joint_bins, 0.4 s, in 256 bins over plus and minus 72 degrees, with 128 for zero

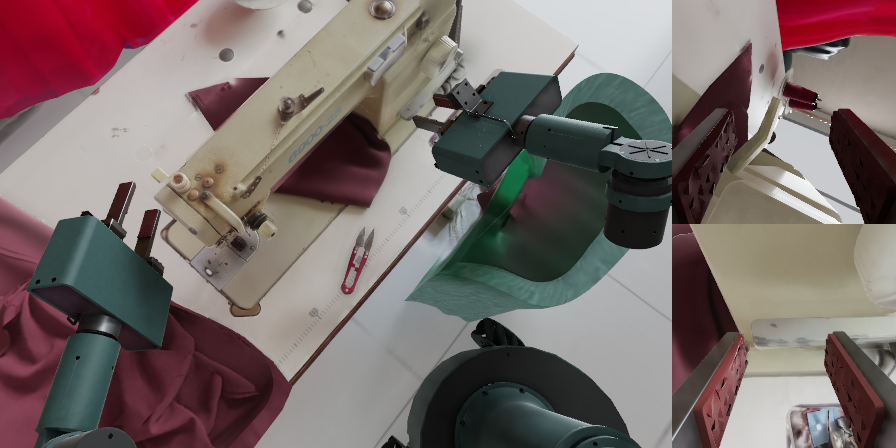R joints 129 -83 24 94 -9 -82 -113, 528 -208 91, 78 0 -62, -1 -100 0, 35. L joints -122 -95 108 -74 -47 47 -63, 693 150 162, 61 -72 -34, 41 -9 91, 42. Camera 412 127 687, 18 -20 -96, -75 -66 0

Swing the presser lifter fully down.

128 128 128 132 128 123 127 118 128 128 128 128 128 128 128 126
